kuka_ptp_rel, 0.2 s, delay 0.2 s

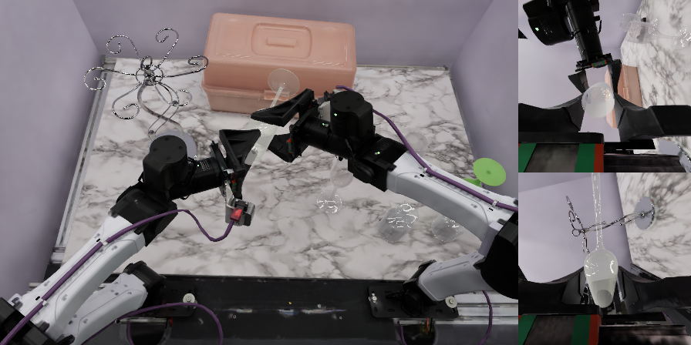R joints 43 82 63 2 -11 91, 291 56 300, 55 78 -29, -24 -18 -95, 60. L joints -34 48 38 3 35 86, 237 73 309, 37 -92 -11, -16 5 -99, 53. Camera -170 86 936, 49 -3 -87, 0 -100 3

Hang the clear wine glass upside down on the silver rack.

R: PTP_REL {A1 0.28, A2 -0.09, A3 -0.18, A4 0.16, A5 0.31, A6 0.10}
R: GRIP(19.5)
L: PTP_REL {A1 1.66, A2 -1.47, A3 -0.10, A4 -2.81, A5 3.07, A6 0.54}
L: GRIP(91.4)
